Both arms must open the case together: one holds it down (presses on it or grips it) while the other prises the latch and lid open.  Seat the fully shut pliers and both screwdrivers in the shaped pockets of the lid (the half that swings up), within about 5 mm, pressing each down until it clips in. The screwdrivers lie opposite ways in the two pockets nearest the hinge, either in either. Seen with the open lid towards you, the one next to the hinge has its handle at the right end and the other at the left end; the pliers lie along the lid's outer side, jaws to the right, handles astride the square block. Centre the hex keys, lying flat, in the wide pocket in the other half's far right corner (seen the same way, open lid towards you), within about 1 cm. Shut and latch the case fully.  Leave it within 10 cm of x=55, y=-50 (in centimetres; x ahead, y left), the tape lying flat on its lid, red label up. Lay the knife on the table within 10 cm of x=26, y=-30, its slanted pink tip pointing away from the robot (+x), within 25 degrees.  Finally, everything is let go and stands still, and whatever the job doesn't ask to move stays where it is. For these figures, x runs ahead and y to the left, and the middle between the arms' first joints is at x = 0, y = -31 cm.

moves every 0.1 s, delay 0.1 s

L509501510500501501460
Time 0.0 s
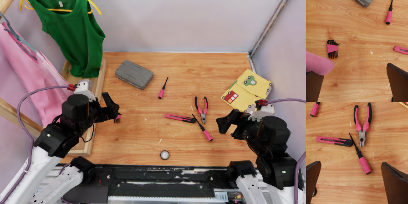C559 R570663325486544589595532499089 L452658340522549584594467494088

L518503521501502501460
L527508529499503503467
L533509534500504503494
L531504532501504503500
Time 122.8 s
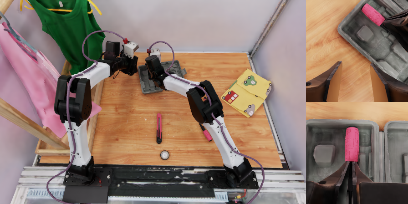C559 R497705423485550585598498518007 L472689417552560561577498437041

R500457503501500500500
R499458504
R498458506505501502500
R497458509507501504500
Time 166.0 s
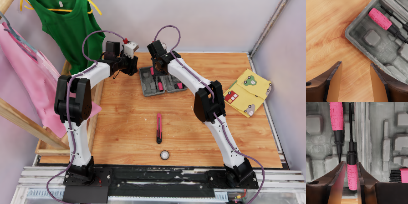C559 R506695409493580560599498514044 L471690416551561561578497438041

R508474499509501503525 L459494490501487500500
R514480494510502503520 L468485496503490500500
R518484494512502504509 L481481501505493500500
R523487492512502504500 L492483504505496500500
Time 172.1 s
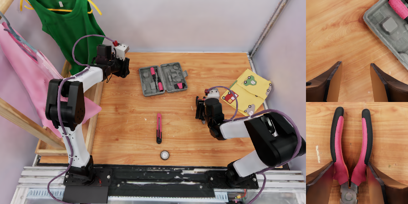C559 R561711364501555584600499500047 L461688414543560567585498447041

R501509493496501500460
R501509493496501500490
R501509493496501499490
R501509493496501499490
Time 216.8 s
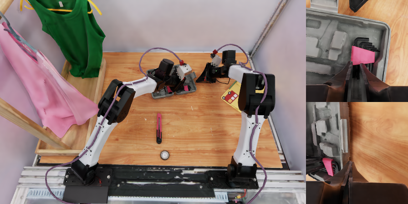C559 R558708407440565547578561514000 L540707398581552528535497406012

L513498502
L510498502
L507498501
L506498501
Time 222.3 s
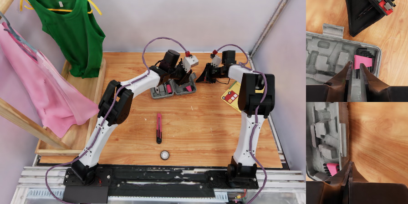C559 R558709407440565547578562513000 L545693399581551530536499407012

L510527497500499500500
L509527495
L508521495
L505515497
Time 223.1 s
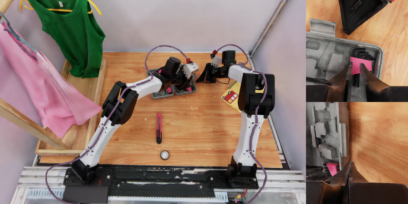C559 R558709407440565547578562513000 L547703398581550529534500406012

L500512499
L500508499
L501504500
L500504501499498501500
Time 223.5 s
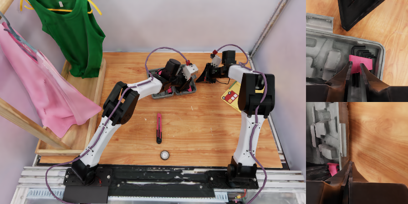C559 R558709407440565547578562513000 L547706397581551529534499406012

L500504503
L500503505
L500502508
L500502508
L499502506
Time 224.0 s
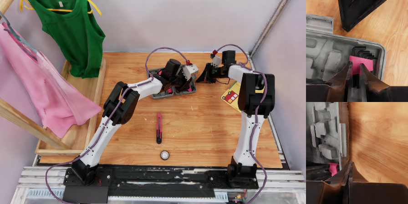C559 R558709407440565547578562513000 L548706398581550530534500406012

L499501502
L499501501
L499501501
L499501501
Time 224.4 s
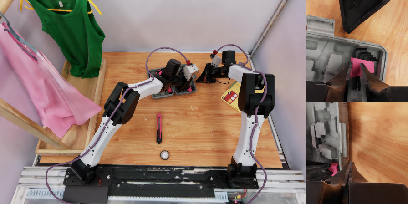C559 R558709407440565547578562513000 L548706398581550530534500406012

L499501502
L499501501
L499501501
hold
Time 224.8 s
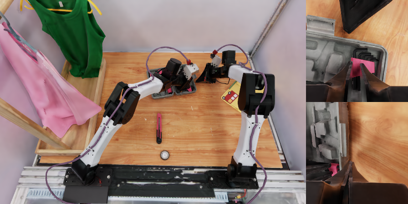C559 R558709407440565547578562513000 L548706399581551529535499406012

hold
L499504501
L499506500
L500507500
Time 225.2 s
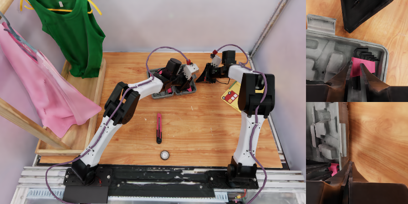C559 R558709407440565547578561513000 L548706399580552530535499406012

L499507501
L499508502
L499507504
L499507506
L498507505
L497507504
L495508502
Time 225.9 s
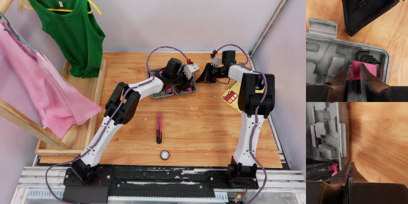C559 R558709407440565547578561513000 L549706400581551530535499406012

L495508502
L495508502
L495508502
L495508502
L496507502
L496507502
L496507501
L496507501
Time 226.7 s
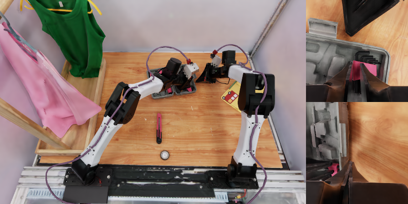C559 R558709407440565547578561513000 L549706400581550529535498406012

L496507501
L497507501
L497506501
L495497498498499503500
L493488495496499504500
R505494495498500499500 L492473497497499503500
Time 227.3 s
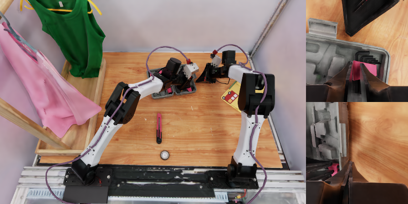C559 R558709407440565547578561513000 L548706400582550529534498406012

R509488491497501499500 L492459498499499502500
R513482488495501499500 L493445500501500500500
R516463489499502492500 L480435502502496499488
R517444492503504484500 L467424506504493497488
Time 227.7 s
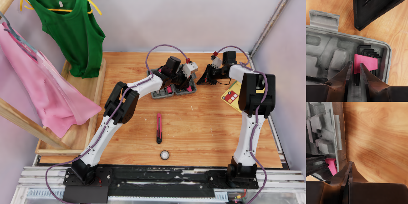C559 R560710404441568543578562508000 L545706400578556527536495407009

R512445496506502485531 L473426505505494496494
R509454501507501489531 L487428504507497493500
R495466499506500490526 L491434505509497491500
R483477493504500488500 L484445502509496492500
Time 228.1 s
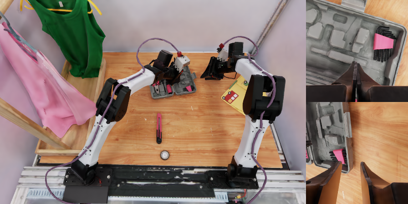C559 R565696404451572549585553507030 L534700404574559533544495410000

R474473490504500486500 L473448502509493492500
R477471492505499489500 L482440507511494490500
R475475491505501490500 L480433514513493489500
R474486489503503491500 L479433514513493489500
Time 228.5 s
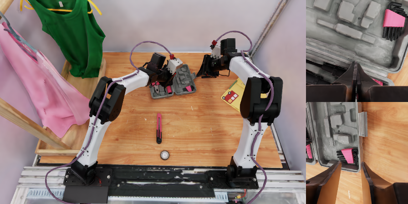C559 R557691403458576550590543511030 L523702402569562536550495414000

R466494486501504490500 L473441508511493490500
R468495487501503492500 L480444506510494491500
R466492489503502492500 L479445508511494491500
R470490490504503491500 L478444509511494491500
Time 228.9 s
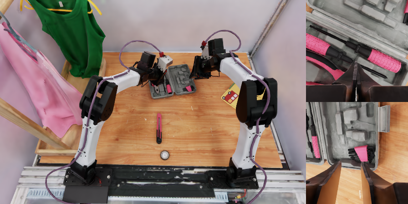C559 R546691399465580549593534511030 L510701405565562543558496419000

R467490488504503489500 L473447507511493491500
R472490490504503491500 L480446508511494491500
R470491488504502491500 L478445510511494492500
R472491488503503491500 L478446510511494492500
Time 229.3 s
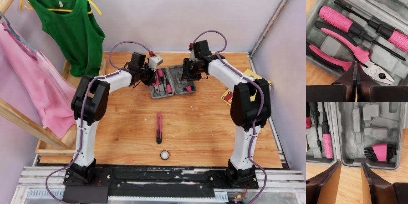C559 R537691396471582550596526512030 L499701406561563548564495424000

R469491486503504489500 L473449509511493492500
R473490488503503492500 L479450508511494493500
R470491490503502492500 L477450510511494493500
R471495492503503491500 L477450510511493493500
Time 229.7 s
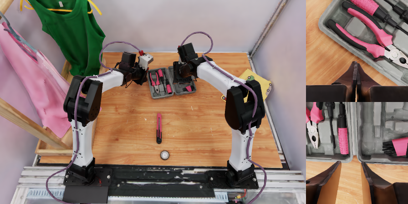C559 R525691391478584550597517514030 L486700408556564553572496430000

R468499492503504489500 L472452508511493494500
R473504493502503491500 L479452508511494494500
R472514489500502490500 L483452509512495494500
R475519490499503489500 L488452509512496494500
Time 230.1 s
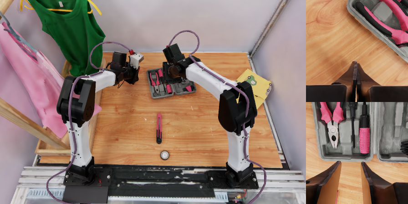C559 R515688389482583553598511515030 L476700408551565557577495436000

R473517492500503489500 L490454507512497494500
R474515492501502490500 L491454508512497494500
R478512491501501492500 L498453508512498494500
R485509495501501494500 L506453507512500494500
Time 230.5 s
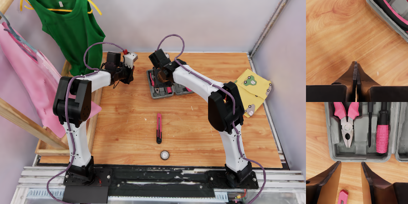C559 R506692387488584552599504516030 L469700409548565559580495440000

R489507499501502495500 L512452506512501494500
R490507500501502496500 L513452505512502494500
R491508498501501496500 L513452506512502494500
R491509497501500496500 L513452505512502494500
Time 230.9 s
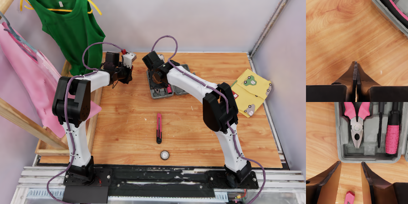C559 R502693386490584553599502517030 L468700409547565560581495441000

R491508497501500497500 L513455505512502494500
R491507498501500497500 L511463504510502495500
R491507499501501497500 L508478502506502497500
R494506499501501497500 L507493499502502498500
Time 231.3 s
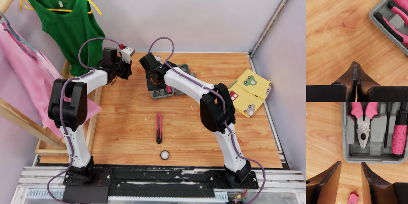C559 R499694386490584553598501518030 L469689412549557566581498442000

R496506499501501497500 L505504497
R499506498501501497500 L504506496
R500505499501502497500 L502506497
R500505499501502497500 L500505499
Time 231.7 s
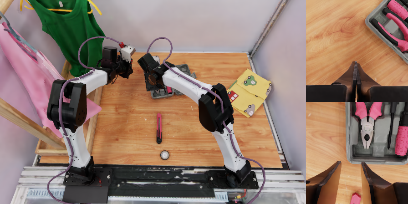C559 R498694386489584553598501519030 L470687411551555567580498440000

R500505499501502497500 L499504499
R500505499 L499504500
R500503499 L499504500
L499504500
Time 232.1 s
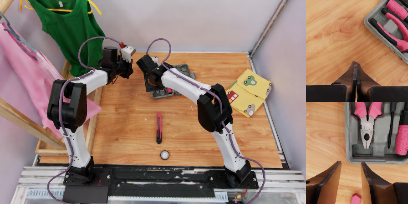C559 R498696385492584554598498518030 L471687411551555566580498440000

L499504500
L499504500
L499504500
L499503500
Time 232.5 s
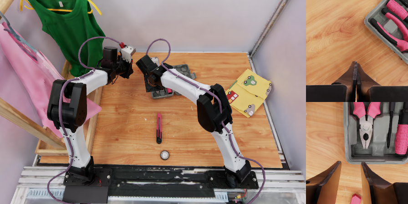C559 R498696385493584554599497517030 L471687411551555566580498440000

L499503500
L499504500
L499503500
L499503500
L499503500
L499503500
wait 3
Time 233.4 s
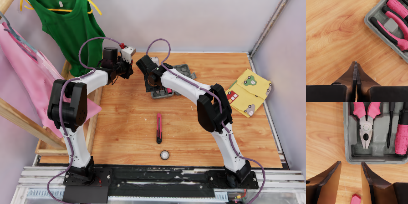C559 R498696385493584554599498517030 L471688411551556566580497440000

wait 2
R495507505501498502500
R490515509502497502500
R490515509502496502500
R492522507501497502500
R494523504500497501500
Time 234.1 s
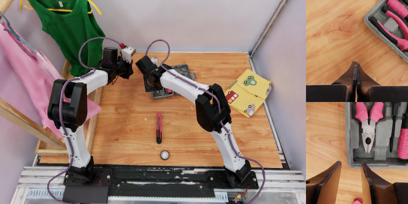C559 R497698387492583555599498517030 L470688411551556566580497440000

R496519502500497501500
R498523500499497501500
R500525499498497500500
R500525498498497500500
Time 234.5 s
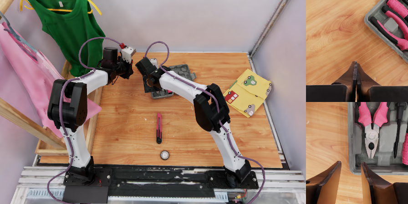C559 R496701388491583556599499517030 L470688411551556566580497440000

R500521500499497500500
R501520499498497499500
R501520500498498499500
R501521500498498499500
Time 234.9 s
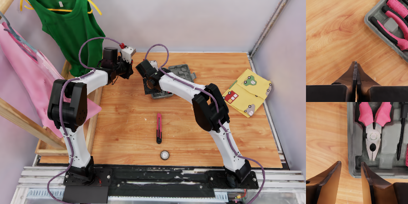C559 R496704387491583555598499518030 L470688411551556566580497440000

R502521500498498499500
R501516500
R502513500
R502512499
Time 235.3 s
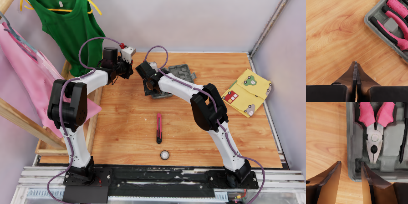C559 R495706387492583555598498518030 L470688411551556566580497440000

R502512499
R502512498
R503512499
R502511498
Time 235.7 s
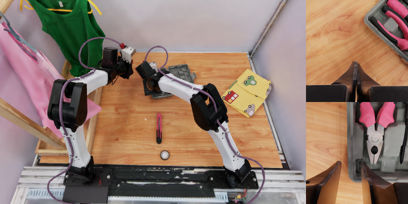C559 R495707387491583555598498518030 L470688411551556566580497440000

R501508499
R499504500
hold
hold
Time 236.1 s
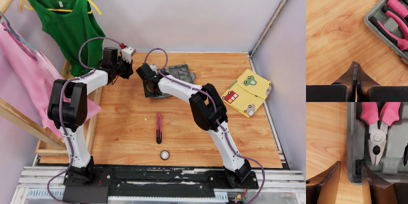C559 R495710387491584553598498520030 L470688411551556566580497440000

hold
hold
hold
R501499500500500500469
R501499500500500500470
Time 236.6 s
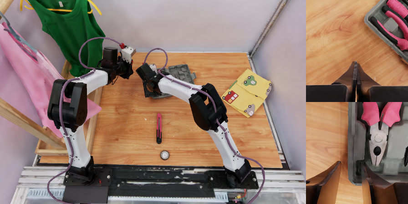C559 R495710387490584553598498520025 L470688411551556566580497440000

R501499500500500500481
R500499500500500500491
R500499500500500500491
R500499500500500500491
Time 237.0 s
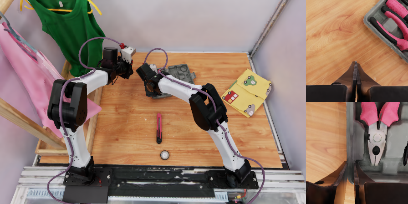C559 R495710387491584554598498520010 L470688411551556566580497440000

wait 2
R493487500498498512491
R485474501497497524491
R486461502496497534491
R486448502495497541490
R490441503494498545490
R493439504494498546490
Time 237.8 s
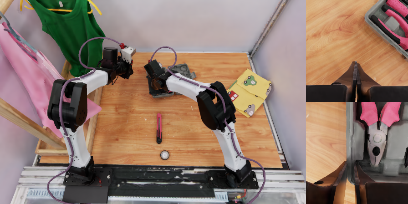C559 R496705387472583549596519522011 L470688411551556566580497440000

R498440504494498545490
R501442504494498544490
R505444504494498544490
R509445504494498543490
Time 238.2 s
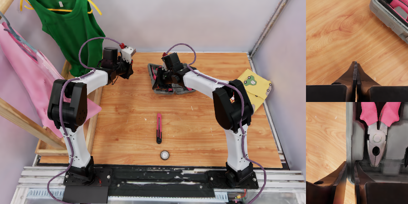C559 R499695388444571543582554518011 L470688411551556566580497440000

R513447503495498543490 L514495496503504499500
R516449503495497542490 L528491492505508497500
R520451503496497541490 L546489485507513496500
R522453502496496540490 L560488477508517494500
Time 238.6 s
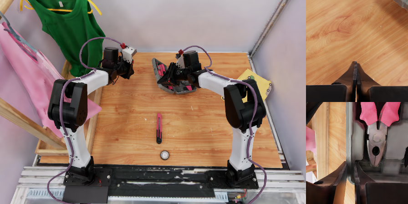C559 R505686390422548540557581512011 L473688411552555565579498439000

R524456501497496540490 L567492472507518494500
R526457500497495540490 L566493471505517495500
R527462499497495539490 L555492483504510496500
R528467498497495538490 L545493494502504497500
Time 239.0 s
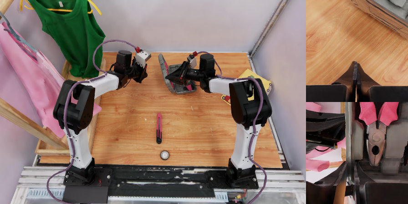C559 R514680392411522540526596505011 L492687403564550558568498427000

R525485499495496530490 L539493504
R522501501493498524490 L537492512
R512502499494498515490 L539491512502499499500
R505502497495498509490 L540491509501501499500
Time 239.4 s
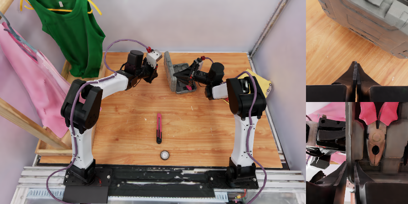C559 R522678394408498540498600500011 L505685403567548557565499424000

R500503497496498504490 L528495505
R499503497496498502490 L514499503
R498503497497498501490 L503503501
R498503497497498501490 L500503501
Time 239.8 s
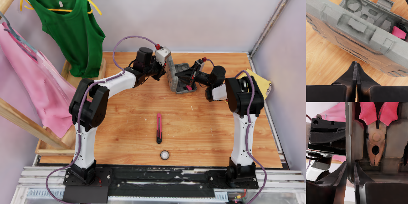C559 R524678394409494540493600500011 L513683405569547556563499423000

R498503497497498501490 L500502502
R499503498497499501490 L501501502
R499503498497499500490 L501501502
R499503498497499500490 L501500502
